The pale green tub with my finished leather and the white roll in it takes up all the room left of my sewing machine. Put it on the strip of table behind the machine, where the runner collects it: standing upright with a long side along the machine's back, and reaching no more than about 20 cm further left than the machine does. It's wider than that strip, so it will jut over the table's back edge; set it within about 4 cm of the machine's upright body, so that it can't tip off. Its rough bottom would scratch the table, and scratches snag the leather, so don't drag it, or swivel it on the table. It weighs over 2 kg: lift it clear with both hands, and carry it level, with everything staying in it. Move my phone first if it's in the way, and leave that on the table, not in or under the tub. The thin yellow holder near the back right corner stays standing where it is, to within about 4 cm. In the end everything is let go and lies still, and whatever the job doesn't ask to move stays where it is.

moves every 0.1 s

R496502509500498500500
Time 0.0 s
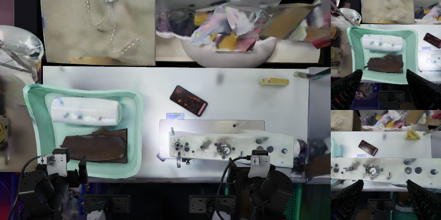C592 R563701202499588547600502500094 L422698206497587550600503500094

R492503519499496500500
R488505532499492499500
R484503541500489499500
R486499538502490498500
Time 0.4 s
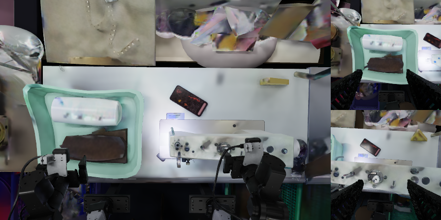C592 R560704211494591542600503508094 L422698206497587550600503500094

R485497538503488498500
R483498539503485498500
R483499539502484498500
R479503540501481498500
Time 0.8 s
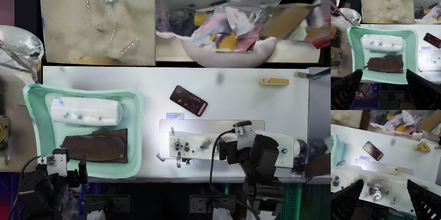C592 R556706222491591541598500521094 L422698206497587550600503500094

R476504539500480499500
R478503531500482499500
R476508527499481500500
R474513523498479500500
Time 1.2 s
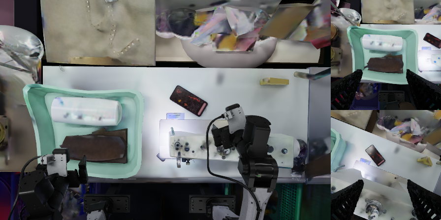C592 R550708234487591539593498537094 L422698206497587550600503500094

R476512518497481500500
R475521515496480500500
R475526512496479500500
R478523509497482500500
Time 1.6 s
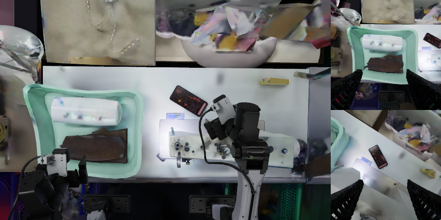C592 R545714240482592533585498553094 L422698206497587550600503500094

R478529511497481500500
R479535512497480500500
R481535511497482501500
R481541510496481501500
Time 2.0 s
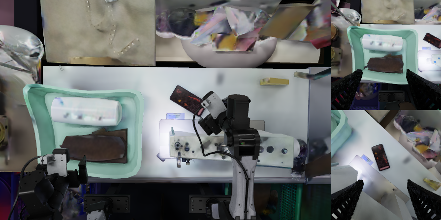C592 R541723243478594527575498566094 L422698206497587550600503500094

R481543510497481501500
R480543509497481501500
R480547508497482501500
R481548508498483501500
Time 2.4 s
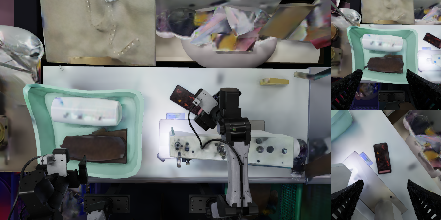C592 R537735245476595521563499578094 L422698206497587550600503500094

R482549507498483501500
R484548507499487502500
R485544507499491502500
R487538505499494503500
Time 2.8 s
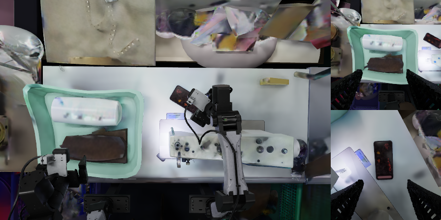C592 R535748247475595517555500584094 L422698206497587550600503500094

R488532505500496503500
R489525502499497503500
R490522500499497503500
R490521500498497503500
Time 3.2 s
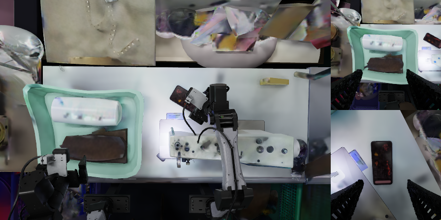C592 R534754249474595519554498584094 L422698206497587550600503500094

R491521497497498502500
R491521497497498502500
R491521495496498502500
R492521495496498502500
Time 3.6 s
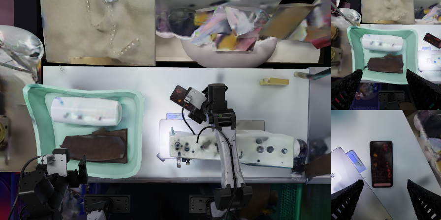C592 R533757250474595519553498585094 L422698206497587550600503500094

R492521495496498502500
R493518494496498502500
R493515494496498502500
R493513494496498502500
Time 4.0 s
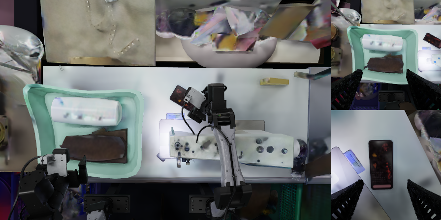C592 R533759250474595519553497585094 L422698206497587550600503500094

R493512494496498502500
R493512493496498502500
R493513493496498502500
R494511494496499502500
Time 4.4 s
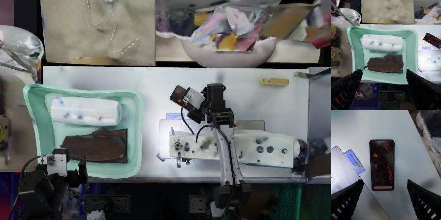C592 R532761249473595517552499585094 L422698206497587550600503500094

R496507496497499502500
R498502498
R499499499
hold
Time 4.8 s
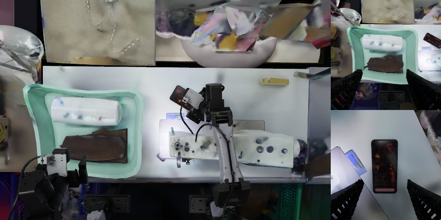C592 R531762249471595516552502586094 L422698206497587550600503500094

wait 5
R501498501
R501498501
R501498501
R500507500
R499515500501499500500
R499525499
R499533499501498499500
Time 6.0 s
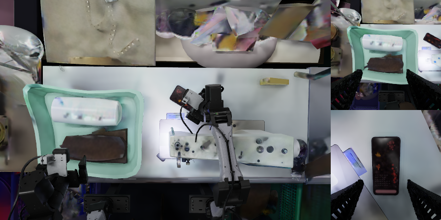C592 R531766247471595515551502586094 L422698206497587550600503500094

R499531502
R498527504
R498516505
R498509504
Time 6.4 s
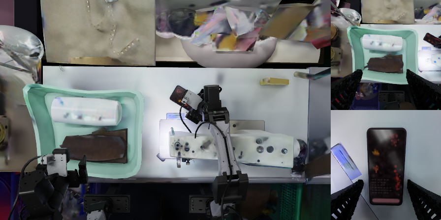C592 R532772248471595514551502586094 L422698206497587550600503500094

R498505503
R498505501
R498505499
R498505499
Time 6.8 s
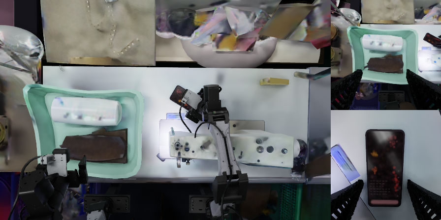C592 R531773248471595516550501586094 L422698206497587550600503500094

R499505499500500500460
R500503500500500500460
R501502500500500500460
R501502500500500500460
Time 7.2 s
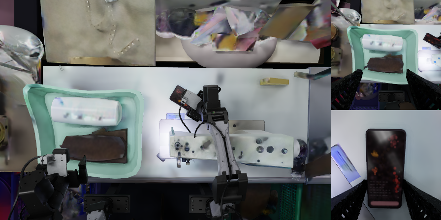C592 R531773248471595516550501587076 L422698206497587550600503500094

R501502500500500500460
R501498500
R501494500
R501487500
R501480500
R501474500
R501467501
R500468503
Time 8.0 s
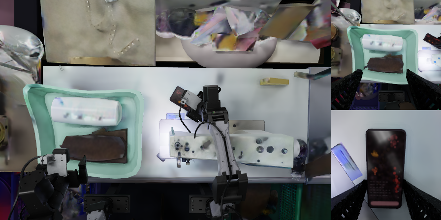C592 R531772247472595513550503587076 L422698206497587550600503500094

R500470505
R500472506504500500490
R500473506504500500490
R500473507504500500490
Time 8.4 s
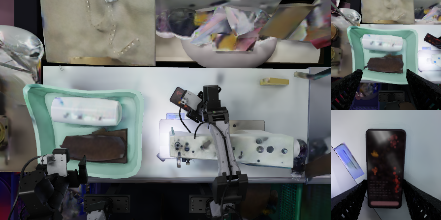C592 R531772246472595512550504587076 L422698206497587550600503500094

R500473508504500500490
R500476508505500500490
R501481505504500500490
R501486501
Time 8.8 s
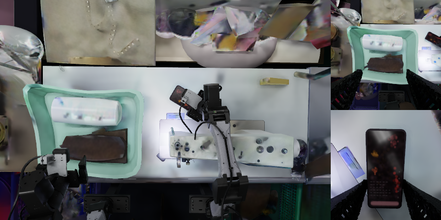C592 R531768248472595514550503587076 L422698206497587550600503500094

R501488502
R501491503
R501495503
R501499502
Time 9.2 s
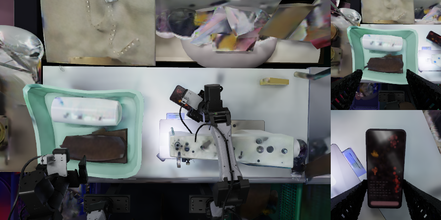C592 R531765248472595515550501587076 L422698206497587550600503500094

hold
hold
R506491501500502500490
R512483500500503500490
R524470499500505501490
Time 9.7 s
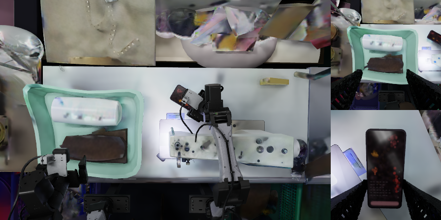C592 R532763248472595516550501586076 L422698206497587550600503500094

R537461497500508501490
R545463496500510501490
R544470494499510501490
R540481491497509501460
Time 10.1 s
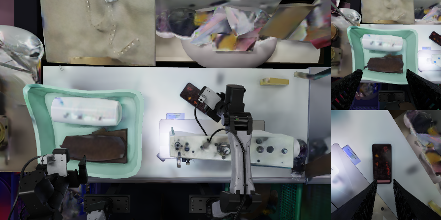C592 R546748250474593525560495580034 L422698206497587550600503500094

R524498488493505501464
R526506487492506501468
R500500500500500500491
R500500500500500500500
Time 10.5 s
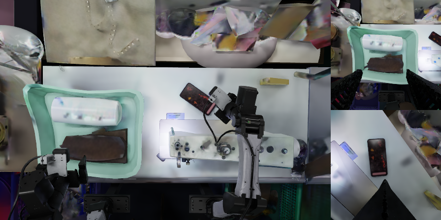C592 R553745249475593526563496577000 L422698206497587550600503500094

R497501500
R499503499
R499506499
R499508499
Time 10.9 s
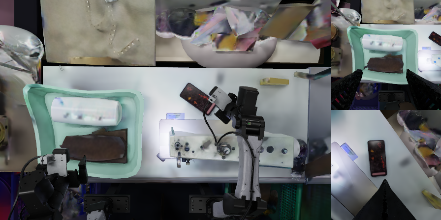C592 R552743250476593527563494577000 L422698206497587550600503500094

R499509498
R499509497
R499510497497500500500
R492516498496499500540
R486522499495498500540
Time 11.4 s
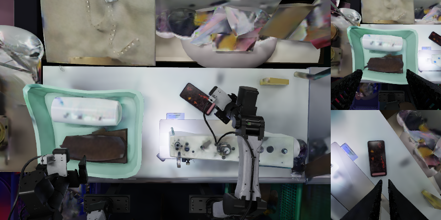C592 R552743250475593527563494578027 L422698206497587550600503500094

R478532501493496500540
R473542502490495499540
R474554503488495499540
R476560504488496499527
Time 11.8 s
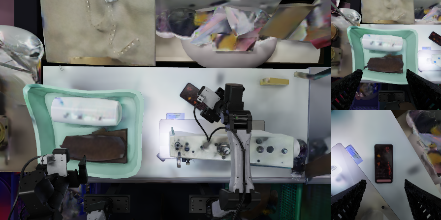C592 R543751250473594519556499583087 L422698206497587550600503500094

R487545504491499499511
R492541505495501499500
R495540506498502499500
R496538505498502499500
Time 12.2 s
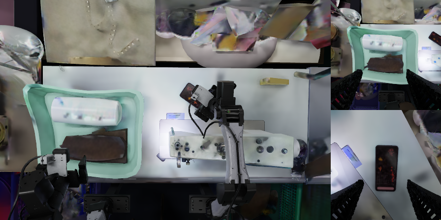C592 R539757251473595517554501584093 L422698206497587550600503500094

R497546500495502499500
R498547499495502499500
R500545498495502499500
R500543496495502499500
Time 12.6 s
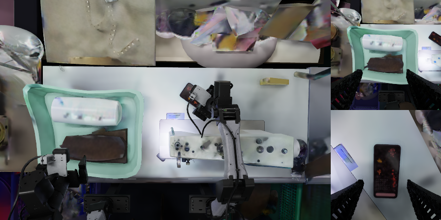C592 R539763251473595517554501584093 L422698206497587550600503500094

R500540497495502499500
R500538497495502499500
R500538496495502499500
R500538494494502499500
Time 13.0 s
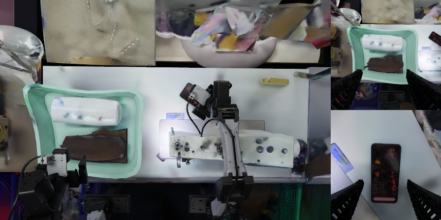C592 R539767252473595517554500584093 L422698206497587550600503500094

R500537493494502499500
R500537494494502499500
R500537493494502499500
R500535493494502499500
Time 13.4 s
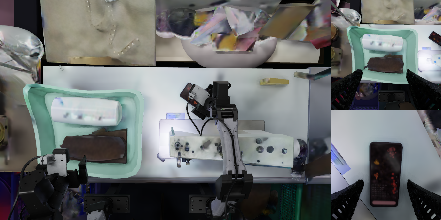C592 R538769252473595518554500584093 L422698206497587550600503500094

R500532492494502499500
R500529492494502499500
R500528492494503499500
R500528492494502499500
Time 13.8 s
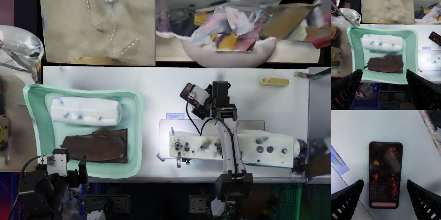C592 R538770252473595518554500584093 L422698206497587550600503500094

R500528492493502499500
R500524493494502499500
R501516495496502499500
R500500500500500500500
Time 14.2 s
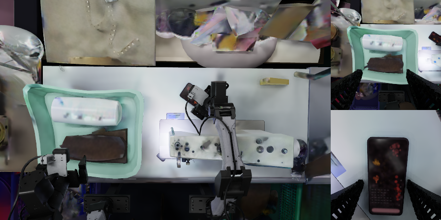C592 R538774252473595515555502583093 L422698206497587550600503500094

hold
hold
hold
R500500500500500500460
R500500500500500500460
